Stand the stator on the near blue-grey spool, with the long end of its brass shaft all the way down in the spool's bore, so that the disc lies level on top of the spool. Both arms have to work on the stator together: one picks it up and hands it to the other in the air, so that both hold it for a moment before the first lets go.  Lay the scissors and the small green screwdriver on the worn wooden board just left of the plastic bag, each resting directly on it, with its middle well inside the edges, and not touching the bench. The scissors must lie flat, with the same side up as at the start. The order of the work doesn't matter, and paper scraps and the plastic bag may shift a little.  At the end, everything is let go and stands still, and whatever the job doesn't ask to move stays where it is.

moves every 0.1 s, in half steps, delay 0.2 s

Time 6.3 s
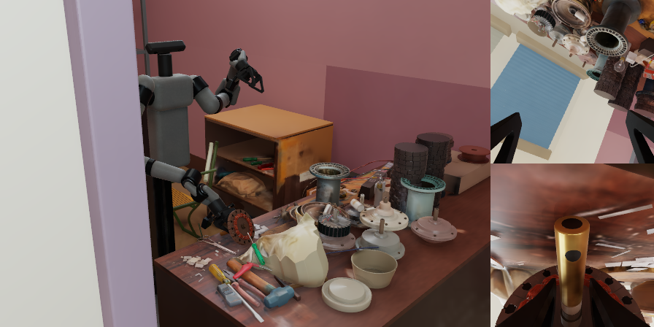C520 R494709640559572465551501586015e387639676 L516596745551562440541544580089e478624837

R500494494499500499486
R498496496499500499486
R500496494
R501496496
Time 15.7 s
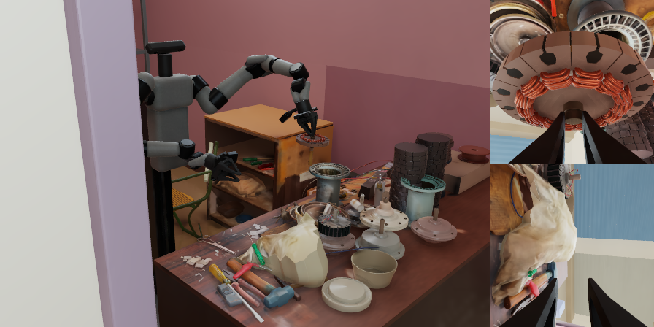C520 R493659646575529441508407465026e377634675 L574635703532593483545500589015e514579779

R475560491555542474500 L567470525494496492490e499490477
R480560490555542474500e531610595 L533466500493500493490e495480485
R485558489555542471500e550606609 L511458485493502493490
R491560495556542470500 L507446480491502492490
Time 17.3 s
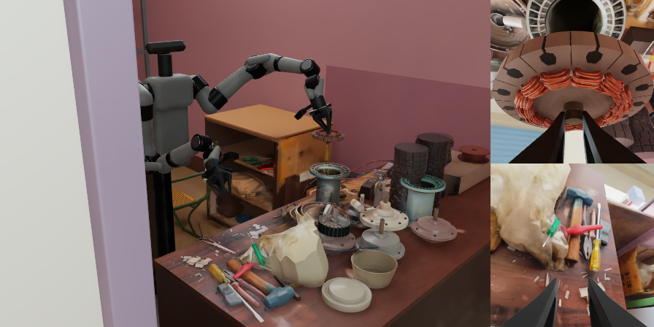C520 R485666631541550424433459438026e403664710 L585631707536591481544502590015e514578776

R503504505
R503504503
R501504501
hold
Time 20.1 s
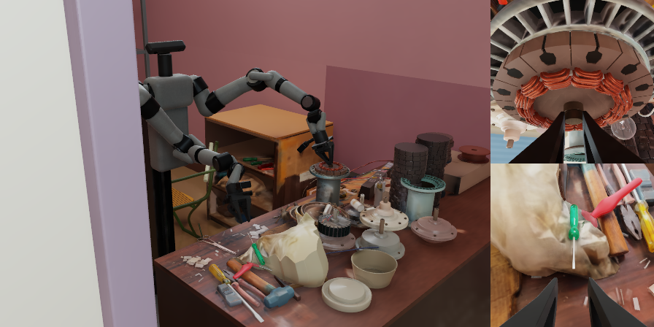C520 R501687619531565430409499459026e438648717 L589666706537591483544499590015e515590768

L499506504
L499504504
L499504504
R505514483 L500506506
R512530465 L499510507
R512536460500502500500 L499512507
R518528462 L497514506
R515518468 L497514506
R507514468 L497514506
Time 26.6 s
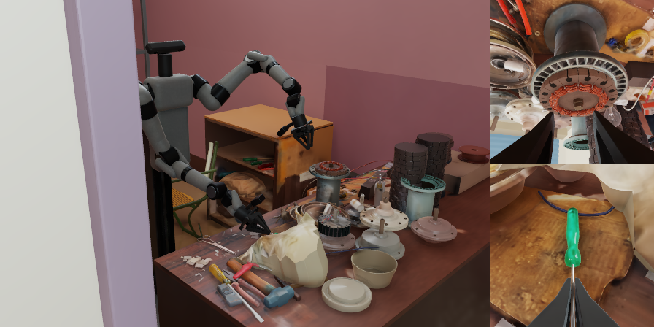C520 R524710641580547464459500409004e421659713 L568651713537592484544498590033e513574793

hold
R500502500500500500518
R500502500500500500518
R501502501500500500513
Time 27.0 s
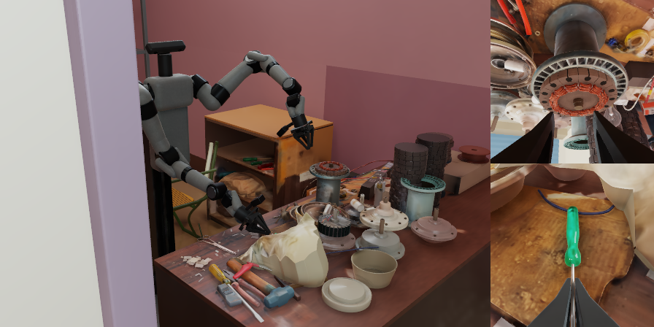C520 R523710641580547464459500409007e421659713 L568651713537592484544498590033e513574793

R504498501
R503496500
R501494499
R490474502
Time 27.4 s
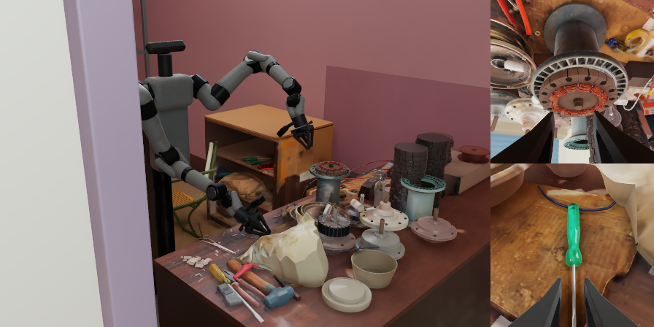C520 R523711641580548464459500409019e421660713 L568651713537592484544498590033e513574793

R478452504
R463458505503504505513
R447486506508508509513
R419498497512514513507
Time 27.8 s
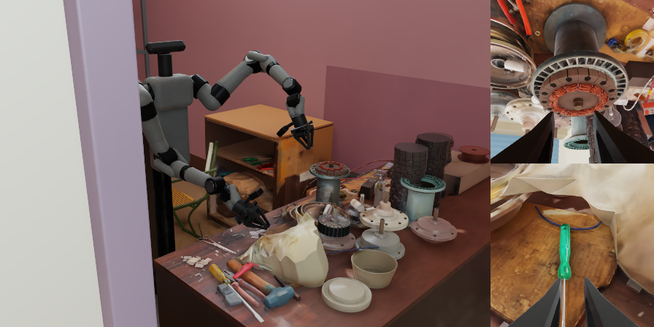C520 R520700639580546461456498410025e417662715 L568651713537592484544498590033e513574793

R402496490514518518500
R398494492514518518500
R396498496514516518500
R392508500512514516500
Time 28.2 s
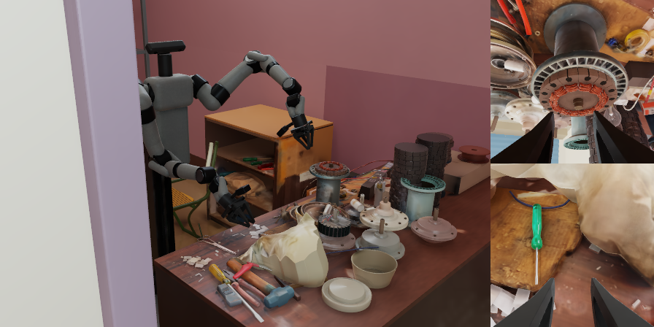C520 R500697636567559455444500417031e409666720 L568651713537592484544498590033e513574793

R390512503509512514500
R384518506508512512500
R386520511509510511500
R404518511509508511500
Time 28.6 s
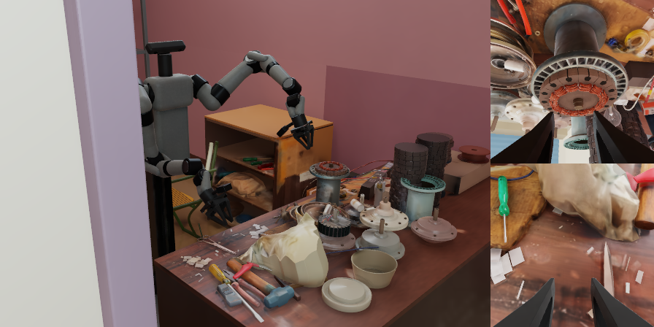C520 R481696635559565452437500422031e402668723 L568651713537592484544498590033e513574793

R423516511508506509500
R462510509504502504500e485504516
R485510508e498502511
R499506507
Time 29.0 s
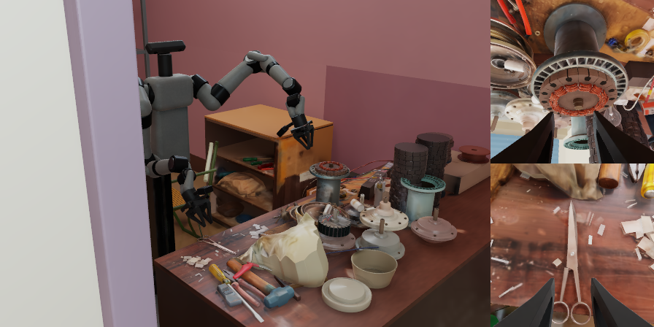C520 R466698635552570451433498426031e395670726 L568651713537592484544498590033e513574793

R502504507
R502504507
R502504507
R500502506
R502502504
hold
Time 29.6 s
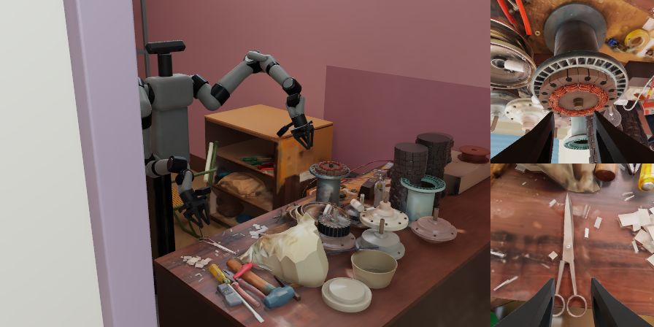C520 R465699636552570452433499425031e395670727 L568651713537592484544498590033e513574793

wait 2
R520522486
R539542471
R545548465
R542532459
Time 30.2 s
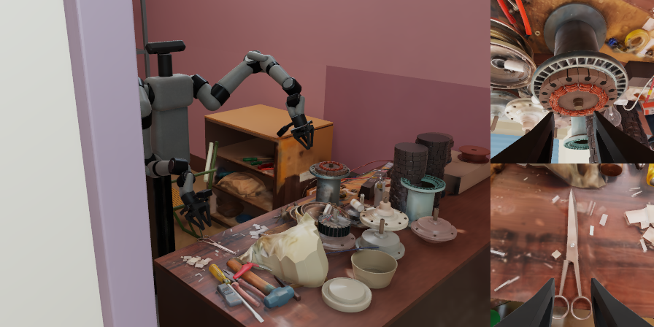C520 R470707635552572454434500425031e398670726 L568651713537592484544498590033e513574793

R531526469
R520522478
R511514485
R505508491
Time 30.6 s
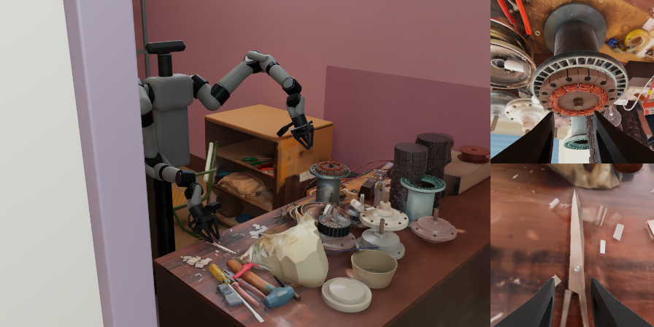C520 R475713630552572454434500425031e403668723 L568651713537592484544498590033e513574793

R500506492
R501510493
R500508494
R497506497
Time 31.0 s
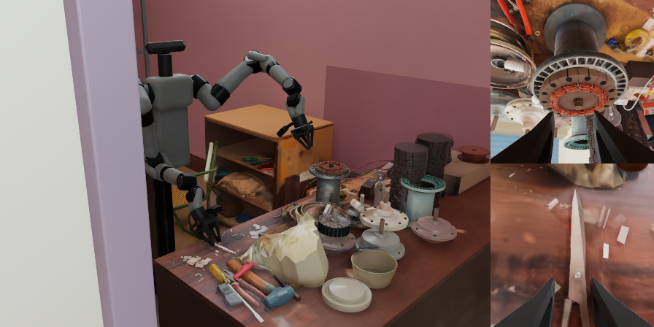C520 R476714629553571453434500425031e404668722 L568651713537592484544498590033e513574793

R496504496
R496504496
R496504496
R496504496
R496504496
R497504497
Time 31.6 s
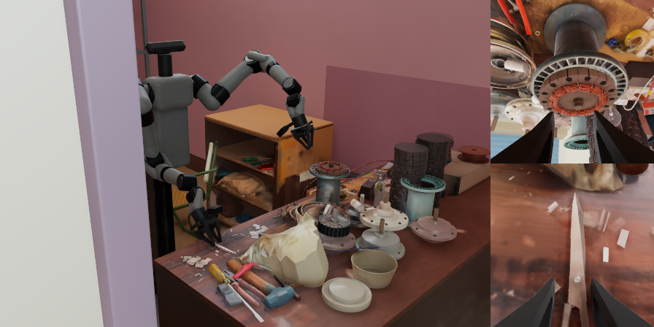C520 R476714629553571453434500425031e405668722 L568651713537592484544498590033e513574793

hold
hold
hold
R497502500500502500469
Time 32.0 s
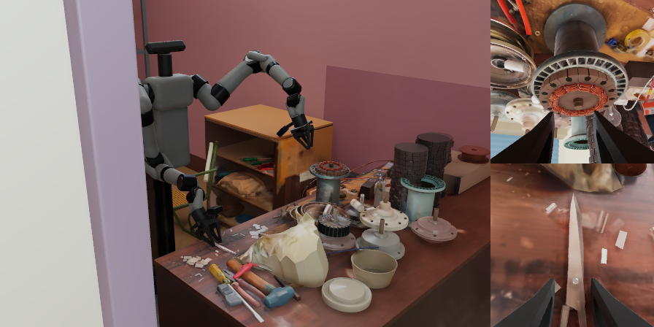C520 R476714629553571453434500425031e405668722 L568651713537592484544498590033e513574793

R497502500500502500469
R496504502501502501484
R499504504501500501487
R503500503500500500487
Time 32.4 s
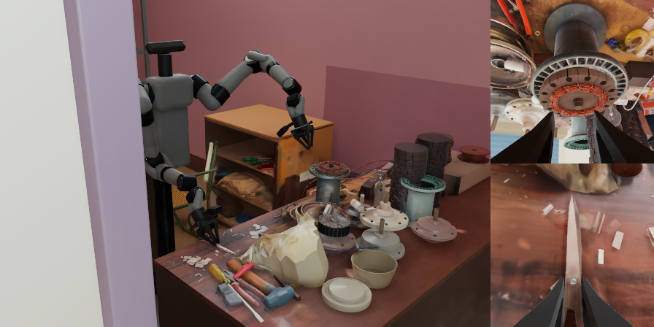C520 R476714628552570452433499426015e404668723 L568651713537592484544498590033e513574793

R503502503500500500487
R499472510
R495444514
R527430521499492499490
R558432528497484497490
R591444536497480497490
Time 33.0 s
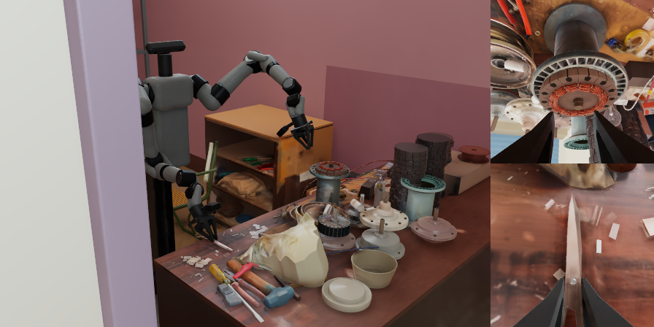C520 R475709632551572453433500426015e404668723 L568651713537592484544498590033e513574793

R605450532496478496490
R614464535497478497490
R615470533497480497490
R618474527496484496490
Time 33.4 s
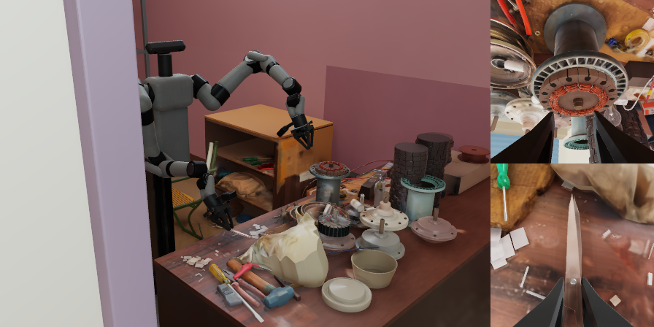C520 R493704641558572462445501417015e409666719 L568651713537592484544498590033e513574793

R620476524496484496490
R623478521494484495490
R621478517494484495490e578452481
R601486507494490495490
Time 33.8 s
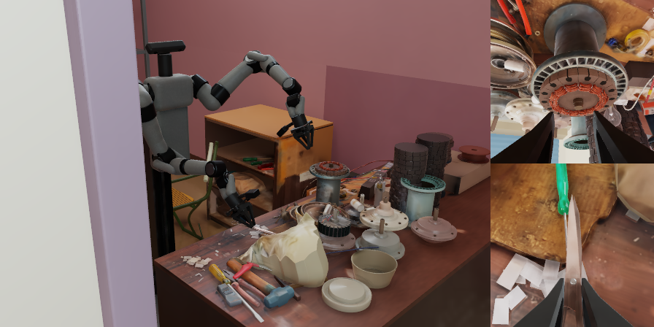C520 R517706649561573470455501410015e422659715 L568651713537592484544498590033e513574793

R583492494497496495490
R556500483
R546498479494498497490
R531492480493498496490
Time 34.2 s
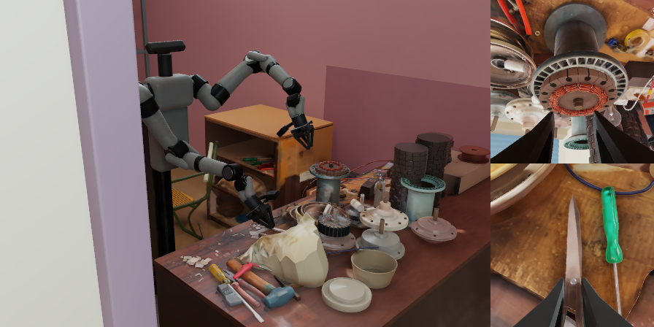C520 R529711650562573473458502409015e432652712 L568651713537592484544498590033e513574793

R520490486496500496490
R511498488
R508504491e502486477
R504500493e498492482
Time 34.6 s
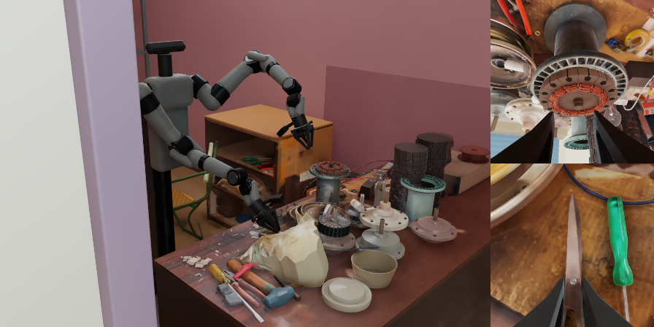C520 R533712648564572472459501409015e436647708 L568651713537592484544498590033e513574793

R498498490
R498498493
R498498493
R497498495
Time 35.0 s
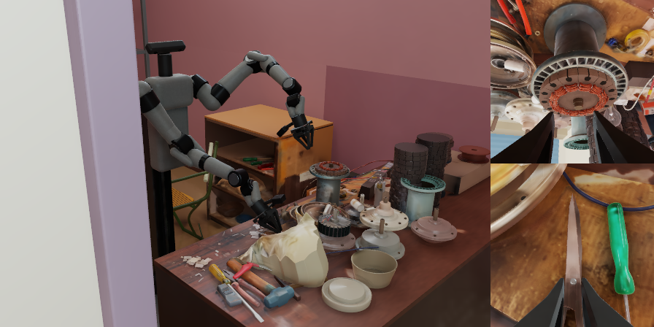C520 R534712648564571471458501409015e437645706 L568651713537592484544498590033e513574793

R497496495
R498498493
R501498496
hold
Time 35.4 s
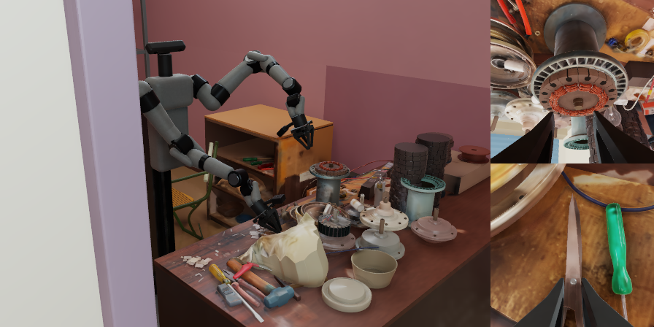C520 R534712648564571471459500409015e437645706 L568651713537592484544498590033e513574793

hold
hold
R500498500499500499514
R500498500500500500514
R499500499500500500512
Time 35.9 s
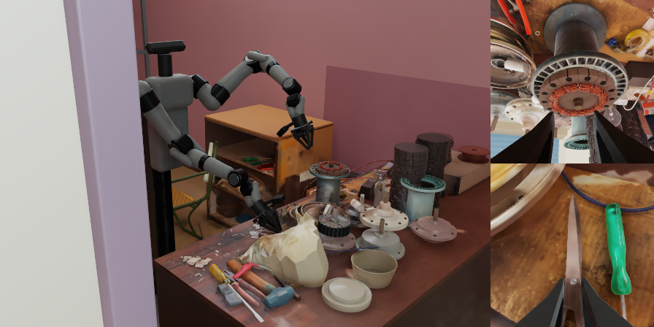C520 R534712648564571471459500409015e437645706 L568651713537592484544498590033e513574793

R503496500
R503496500
hold
hold
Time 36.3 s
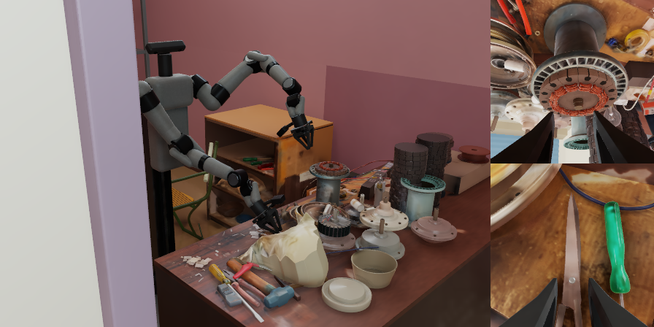C520 R533711647564571470458499409027e435648708 L568651713537592484544498590033e513574793

R490476505
R482454508
R467450513
R450464517
R430464518
R419456522
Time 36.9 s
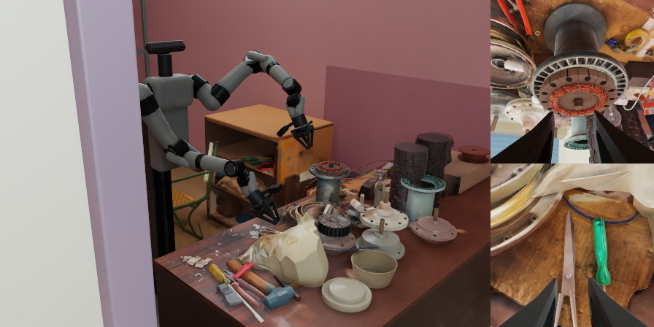C520 R528700648565570469458498409027e428653711 L568651713537592484544498590033e513574793

R427462518
R440472516
R468490515
R492500509
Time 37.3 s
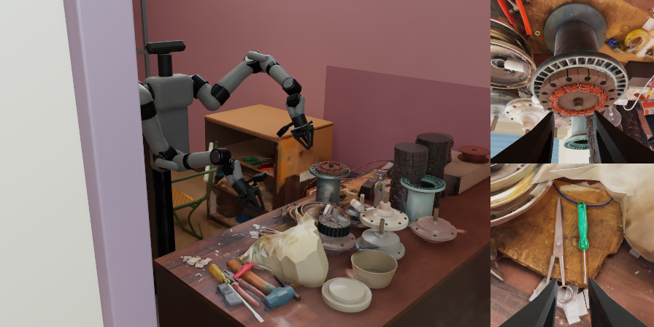C520 R513690650564570469457498410027e418661713 L568651713537592484544498590033e513574793

R500506508
R500506508
R500506508
R500504508
R500504506
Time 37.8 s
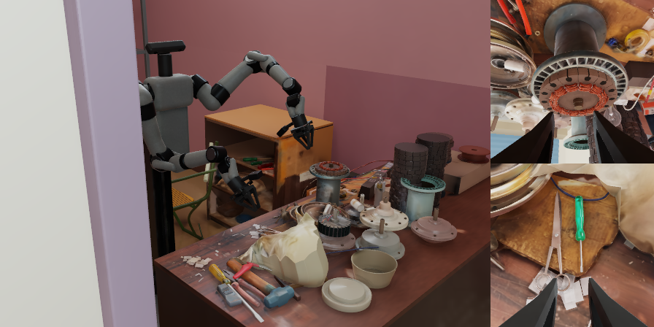C520 R513690650564570469458499409027e416662713 L568651713537592484544498590033e513574793

R500502506
hold
hold
hold
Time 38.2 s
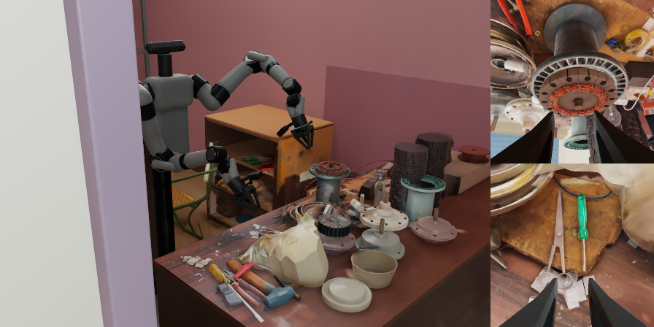C520 R513690651564570470458499409027e415662713 L568651713537592484544498590033e513574793

hold
hold
hold
hold
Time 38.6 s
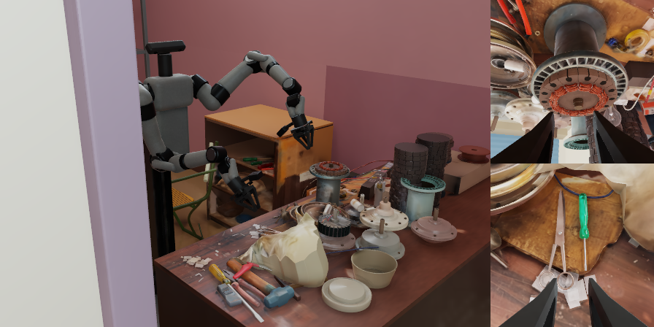C520 R513690651564570470458499409027e415662713 L568651713537592484544498590033e513574793

hold
hold
hold
hold
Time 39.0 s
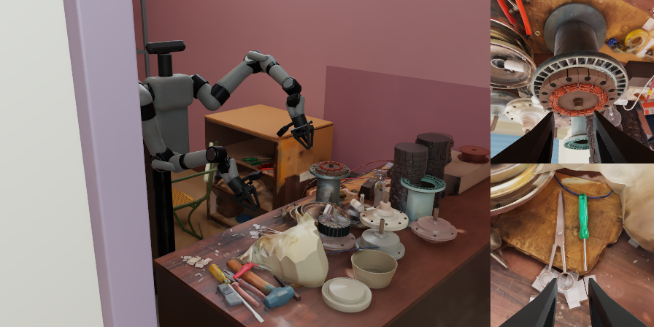C520 R513690651564570470458500409027e415662713 L568651713537592484544498590033e513574793

hold
hold
hold
hold
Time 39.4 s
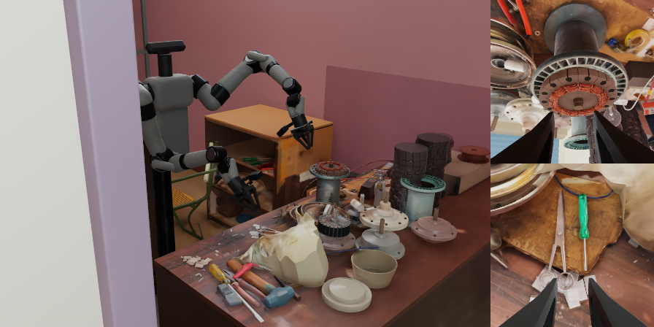C520 R513690651564570470458500409027e415662713 L568651713537592484544498590033e513574793

done
